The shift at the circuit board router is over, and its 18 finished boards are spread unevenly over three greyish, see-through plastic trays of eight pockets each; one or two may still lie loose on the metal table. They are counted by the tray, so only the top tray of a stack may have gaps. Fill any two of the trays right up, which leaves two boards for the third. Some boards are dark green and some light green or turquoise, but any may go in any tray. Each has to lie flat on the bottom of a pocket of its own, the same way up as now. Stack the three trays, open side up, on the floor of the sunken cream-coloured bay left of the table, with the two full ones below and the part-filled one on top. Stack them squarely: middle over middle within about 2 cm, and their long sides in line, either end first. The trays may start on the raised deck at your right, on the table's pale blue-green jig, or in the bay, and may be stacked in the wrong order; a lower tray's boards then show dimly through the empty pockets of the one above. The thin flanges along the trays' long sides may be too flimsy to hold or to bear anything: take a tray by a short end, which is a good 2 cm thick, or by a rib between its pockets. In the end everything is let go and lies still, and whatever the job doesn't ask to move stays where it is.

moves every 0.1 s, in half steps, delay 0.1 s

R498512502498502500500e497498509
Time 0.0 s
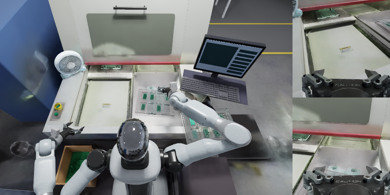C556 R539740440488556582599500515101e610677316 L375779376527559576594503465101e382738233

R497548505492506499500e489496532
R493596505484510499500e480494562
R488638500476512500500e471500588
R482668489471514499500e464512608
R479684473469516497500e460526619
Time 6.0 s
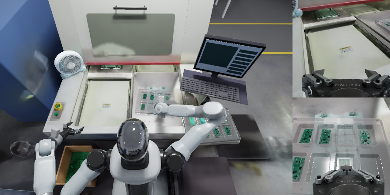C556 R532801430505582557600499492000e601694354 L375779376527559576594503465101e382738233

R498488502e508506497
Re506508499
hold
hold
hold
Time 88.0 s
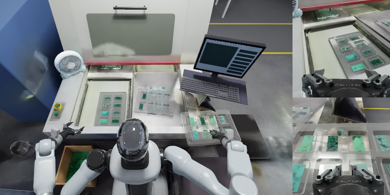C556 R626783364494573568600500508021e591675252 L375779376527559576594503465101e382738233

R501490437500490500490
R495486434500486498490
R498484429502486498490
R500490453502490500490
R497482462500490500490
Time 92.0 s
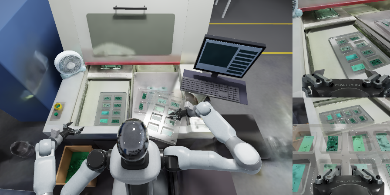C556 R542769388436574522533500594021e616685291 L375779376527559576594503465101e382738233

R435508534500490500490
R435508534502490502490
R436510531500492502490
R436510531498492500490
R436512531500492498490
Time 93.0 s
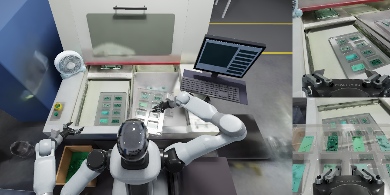C556 R512773403434574514520500598021e609680326 L375779376527559576594503465101e382738233

R461508523
R459508521500496500490
R444510528500494500490
R434510532500492500490
R459506523
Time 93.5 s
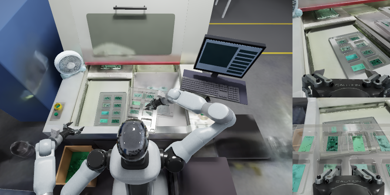C556 R498776410433574510514500599021e598676341 L375779376527559576594503465101e382738233

R459508523502498500490
R446510528502496500490
R434512528500494500490
R435512534500494500490
R435512534
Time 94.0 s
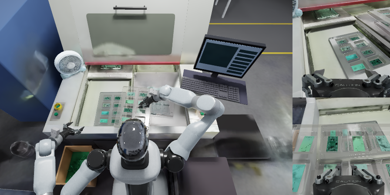C556 R484779416433574507510500599021e587675354 L375779376527559576594503465101e382738233

R435512534500494502490
R459508521
R459510521
R446512526502498500490
R434516528502494500490
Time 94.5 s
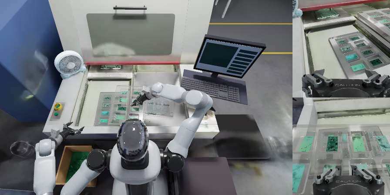C556 R471782422433574505507500600021e575677364 L375779376527559576594503465101e382738233

R455510524
R457512524500498500490
R446518526500496500490
R433522526
R459512519e480532526
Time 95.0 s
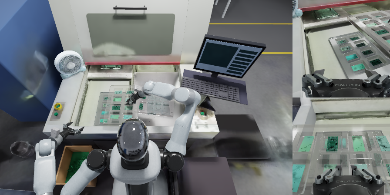C556 R457786427433574502503500600021e562682372 L375779376527559576594503465101e382738233

R459514519500498500490e484538525
R447522523
R435530523500496502490
R458518517
R461522519
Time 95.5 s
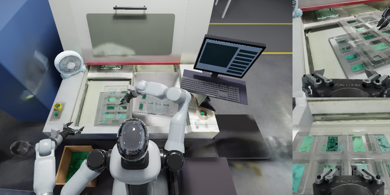C556 R444792431433574500500500600021e553691380 L375779376527559576594503465101e382738233

R450532519e474554525
R440542515500498500490e468568528
R458526513
R466528512
R468538514
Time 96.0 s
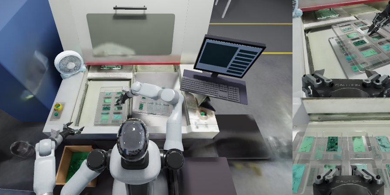C556 R433800434433574499499500600021e545702385 L375779376527559576594503465101e382738233

R467544506e484558515
R477532506e498554513
R485522507
R493520507
R494522503
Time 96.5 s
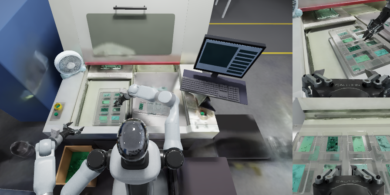C556 R428809435433574500499500600021e542712387 L375779376527559576594503465101e382738233

R496520503e509534505
R496516503e513538504
R494510503
R496510503
R499514504
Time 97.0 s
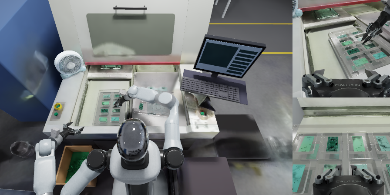C556 R427813435433574499499500600021e543718388 L375779376527559576594503465101e382738233

R496510503e508526501
R498506502e508522501
R498496502
R501496504
R501496504
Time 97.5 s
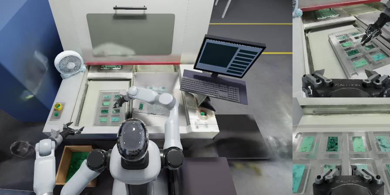C556 R426815436433574500499500600021e543722388 L375779376527559576594503465101e382738233

R500496502
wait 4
R498504502501500504490
R498512502501500506490
R502520500
R504520497
R502518500e508530501
R502520500e510534500
